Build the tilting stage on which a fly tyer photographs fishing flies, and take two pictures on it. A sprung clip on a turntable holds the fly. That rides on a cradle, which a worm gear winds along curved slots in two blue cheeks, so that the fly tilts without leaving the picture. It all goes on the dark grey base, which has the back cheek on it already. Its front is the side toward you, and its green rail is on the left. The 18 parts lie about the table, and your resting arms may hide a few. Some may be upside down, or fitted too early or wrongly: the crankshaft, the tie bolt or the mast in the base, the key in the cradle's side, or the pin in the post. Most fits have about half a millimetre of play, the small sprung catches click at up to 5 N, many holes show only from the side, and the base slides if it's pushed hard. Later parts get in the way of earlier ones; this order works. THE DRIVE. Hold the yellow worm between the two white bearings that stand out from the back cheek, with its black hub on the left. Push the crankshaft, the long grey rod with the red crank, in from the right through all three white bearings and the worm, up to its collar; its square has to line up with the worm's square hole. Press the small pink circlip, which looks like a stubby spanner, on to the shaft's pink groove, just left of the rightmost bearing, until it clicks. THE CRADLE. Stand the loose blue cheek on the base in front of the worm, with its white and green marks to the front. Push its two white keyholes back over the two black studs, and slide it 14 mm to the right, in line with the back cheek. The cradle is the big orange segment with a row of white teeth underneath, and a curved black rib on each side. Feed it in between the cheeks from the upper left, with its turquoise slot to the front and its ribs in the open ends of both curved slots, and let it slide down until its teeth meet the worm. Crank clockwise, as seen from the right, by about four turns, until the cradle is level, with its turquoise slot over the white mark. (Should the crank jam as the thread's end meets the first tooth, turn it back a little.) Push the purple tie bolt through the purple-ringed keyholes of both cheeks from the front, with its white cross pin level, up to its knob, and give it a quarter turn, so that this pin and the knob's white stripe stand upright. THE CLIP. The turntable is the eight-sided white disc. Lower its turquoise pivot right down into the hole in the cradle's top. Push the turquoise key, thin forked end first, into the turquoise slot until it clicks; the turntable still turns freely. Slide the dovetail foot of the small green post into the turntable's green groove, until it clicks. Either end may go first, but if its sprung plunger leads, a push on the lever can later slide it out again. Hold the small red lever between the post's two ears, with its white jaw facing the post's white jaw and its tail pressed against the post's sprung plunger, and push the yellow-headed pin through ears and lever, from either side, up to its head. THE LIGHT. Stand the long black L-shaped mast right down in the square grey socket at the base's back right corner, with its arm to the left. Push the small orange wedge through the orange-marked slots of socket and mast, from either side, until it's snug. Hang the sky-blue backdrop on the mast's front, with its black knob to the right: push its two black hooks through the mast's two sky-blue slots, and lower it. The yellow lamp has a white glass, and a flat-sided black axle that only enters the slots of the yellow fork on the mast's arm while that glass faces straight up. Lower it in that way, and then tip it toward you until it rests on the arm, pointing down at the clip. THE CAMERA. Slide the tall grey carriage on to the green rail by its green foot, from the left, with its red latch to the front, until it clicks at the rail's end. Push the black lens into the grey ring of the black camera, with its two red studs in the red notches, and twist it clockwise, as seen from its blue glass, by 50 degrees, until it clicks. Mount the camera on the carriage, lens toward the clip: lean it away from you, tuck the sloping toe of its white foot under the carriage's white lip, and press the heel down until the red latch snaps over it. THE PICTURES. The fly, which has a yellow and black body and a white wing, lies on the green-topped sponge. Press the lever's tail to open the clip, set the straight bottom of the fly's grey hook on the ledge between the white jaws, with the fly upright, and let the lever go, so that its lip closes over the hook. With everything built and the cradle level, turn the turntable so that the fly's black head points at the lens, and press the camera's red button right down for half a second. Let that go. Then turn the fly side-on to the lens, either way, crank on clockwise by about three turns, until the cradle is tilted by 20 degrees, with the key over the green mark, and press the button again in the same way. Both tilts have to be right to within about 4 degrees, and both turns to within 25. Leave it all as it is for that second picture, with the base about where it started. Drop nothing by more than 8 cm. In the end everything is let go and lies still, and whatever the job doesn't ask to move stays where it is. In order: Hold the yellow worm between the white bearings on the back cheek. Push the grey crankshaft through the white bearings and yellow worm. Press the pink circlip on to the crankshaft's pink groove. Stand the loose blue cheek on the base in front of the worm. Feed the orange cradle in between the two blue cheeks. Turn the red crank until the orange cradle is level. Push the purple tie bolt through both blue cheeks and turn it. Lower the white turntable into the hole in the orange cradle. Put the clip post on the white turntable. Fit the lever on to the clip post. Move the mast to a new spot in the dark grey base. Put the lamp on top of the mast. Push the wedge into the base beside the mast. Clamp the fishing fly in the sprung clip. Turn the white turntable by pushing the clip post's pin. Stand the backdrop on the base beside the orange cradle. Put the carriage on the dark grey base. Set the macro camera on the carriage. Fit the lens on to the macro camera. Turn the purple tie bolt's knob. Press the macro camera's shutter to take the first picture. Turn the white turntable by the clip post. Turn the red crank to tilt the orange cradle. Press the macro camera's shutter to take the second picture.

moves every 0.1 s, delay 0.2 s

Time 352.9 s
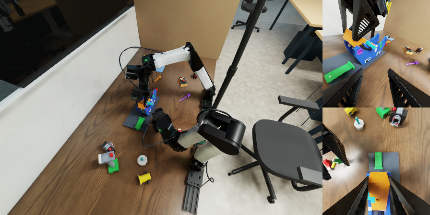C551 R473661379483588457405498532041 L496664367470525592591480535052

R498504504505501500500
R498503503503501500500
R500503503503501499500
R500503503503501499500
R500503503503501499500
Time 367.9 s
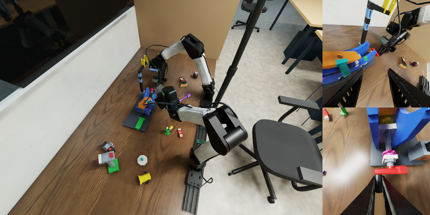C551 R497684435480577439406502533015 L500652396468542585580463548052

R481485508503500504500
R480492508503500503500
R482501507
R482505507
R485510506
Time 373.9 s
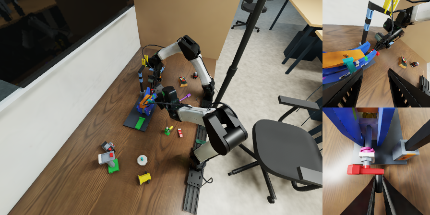C551 R489690439476579443405494532015 L500652396468542585580463548052

R516494494
R513489495
R510487496
R505484497
R503481498
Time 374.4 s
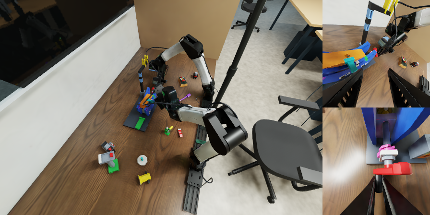C551 R497689436478579442406498533015 L500652396468542585580463548052

R498478499
R494478501
R488480502
R483481503
R480485504
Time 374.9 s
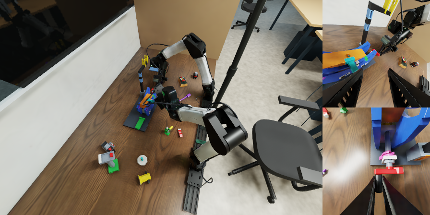C551 R498683436479579442406499533015 L500652396468542585580463548052

R481491504
R484496503
R486497502
R486499502
R485500502
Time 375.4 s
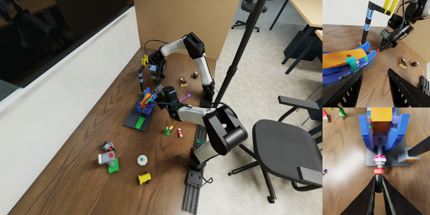C551 R493679437478579443405497532015 L500652396468542585580463548052

R483502503
R483503503
R486503502
R489502501
R491502500
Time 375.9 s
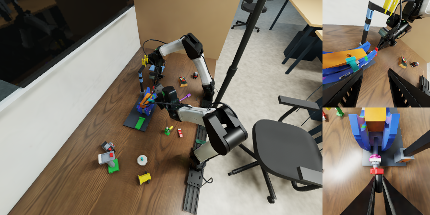C551 R490680438478579443405496532015 L500652396468542585580463548052

R491501500
R491501500
R492501500
R495499499
R496498499
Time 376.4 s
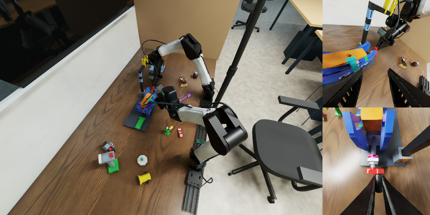C551 R489680439478579443405497532015 L500652396468542585580463548052

R497498498
R497498498
R498498498
R498498498
R498498498
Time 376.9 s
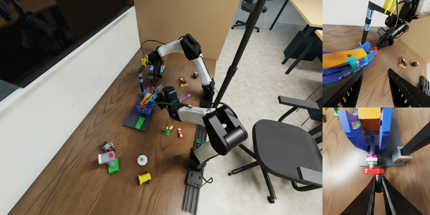C551 R489681439478579442406498533015 L500652396468542585580463548052

R498498498
R499498498
R499498498
R499498498
R499497499
R499498499
R495503500
R491508501
R492513501
R494517502
R499520501
R503522501
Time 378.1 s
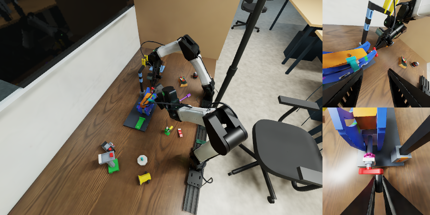C551 R487683439477577441406498533015 L500652396468542585580463548052

R511523499
R519525497500500496500
R525523494500499495500
R530519492501499494500
R532511492502499494500
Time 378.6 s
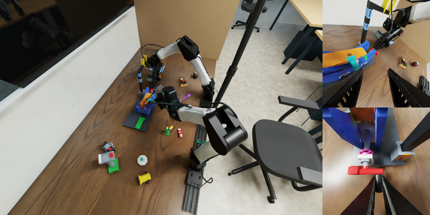C551 R486688439473576441406493534015 L500652396468542585580463548052

R533502493503498495500
R528493494504498497500
R526488495504498498500
R521483496504498499500
R517478497503498499500
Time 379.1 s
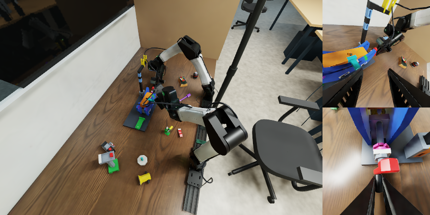C551 R494690437476576440406498535015 L500652396468542585580463548052

R510476499503498500500
R504476500503498501500
R497478503504498502500
R493481504504498502500
R488484506504498502500
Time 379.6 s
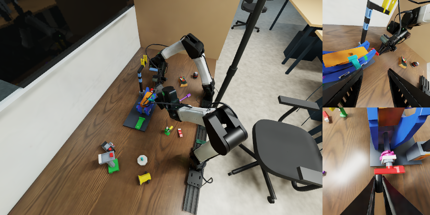C551 R496683436479576439406501534015 L500652396468542585580463548052

R486490506505498502500
R490500505504498498500
R489503505503499498500
R488507505503499498500
R489511504
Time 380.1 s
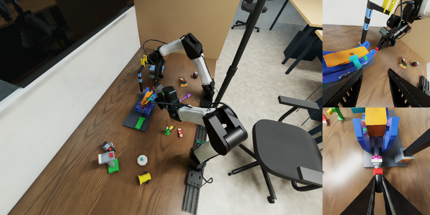C551 R489679438476576440406497533015 L500652396468542585580463548052

R492515503
R495519502
R500522501502500498500
R504524500502499498500
R507521499502499497500
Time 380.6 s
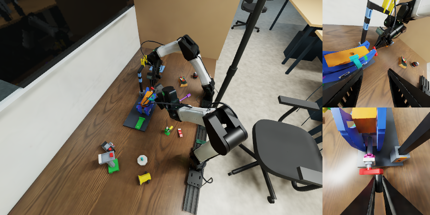C551 R486683439476576440406497534015 L500652396468542585580463548052

R511521498502499496500
R513522497502500495500
R516522497502500495500
R518521497502500494500
R521519497502499493500
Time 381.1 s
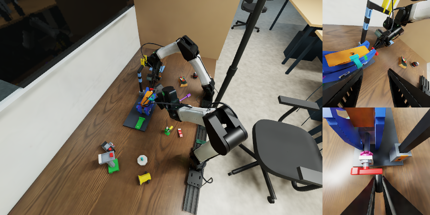C551 R485686439473575440406494534015 L500652396468542585580463548052

R523516496503499493500
R521514497503499494500
R519511497503499494500
R517507498503499494500
R516507498503499495500
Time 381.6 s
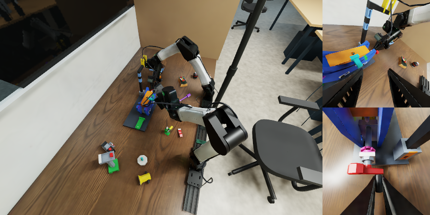C551 R486689439473575440406494534015 L500652396468542585580463548052

R516507498503499495500
R516507498503499495500
R513504499503499495500
R508501501504499497500
R505500502503499498500
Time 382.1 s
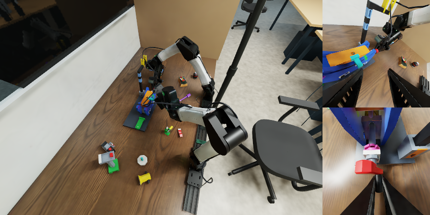C551 R489691438476576439406497534015 L500652396468542585580463548052

R502500502503499499500
R500499502
R499499502
R499499502
R499499502
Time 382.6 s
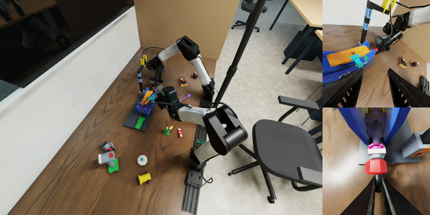C551 R491691438478577441406499533015 L500652396468542585580463548052

R499499502
R499499502
R499499502
R499499502
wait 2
R498499501501500501514
R498499500501500501513
R499500500500500501506
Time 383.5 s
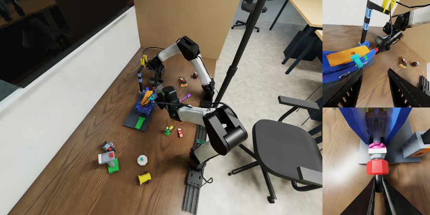C551 R491691438478578441406498533021 L500652396468542585580463548052

R499502500
R499503499
R499503499
R502499503
R505495506498501499500
R506488511
R506483517
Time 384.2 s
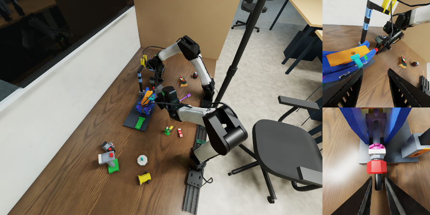C551 R491690438478578442405498533028 L500652396468542585580463548052

R504481519
R503482517
R502488510
R501494506
R501497503
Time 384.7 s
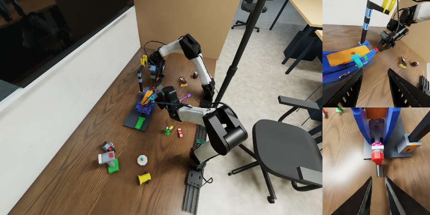C551 R493683444478578441406499534028 L500652396468542585580463548052

R501497502
R502498502
R502498502
R502498502
R501498501
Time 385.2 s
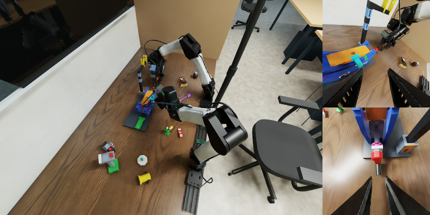C551 R493683444478578441406499533028 L500652396468542585580463548052

hold
hold
hold
hold
hold
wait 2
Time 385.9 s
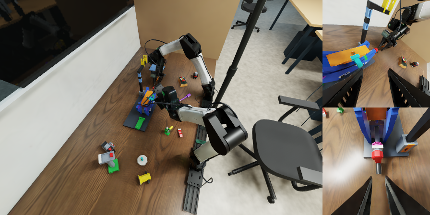C551 R493683445478578441406498533028 L500652396468542585580463548052

R506501496501501496500 L498498488498498500500
R513502493502501492500 L496496476495495501500
R520503490503502488500 L494490464494491502500
R525507487504503484500 L489485456494488504500
R525509487505504483500 L487489456493487504500
R526509485506504481500 L487492455491487504500
R527509485508504481500 L487494453489486503500
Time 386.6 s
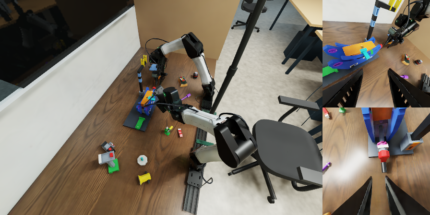C551 R499681444483581444407506536028 L500649384462551577575468558052

R525509486508504482500 L487491457491487504500
R525508486509505482500 L485484459492487505500
R527508486510505481500 L484481458491487505500
R526507487509505482500 L484479461492488505500
R526507488510506483505 L485478461493488504500
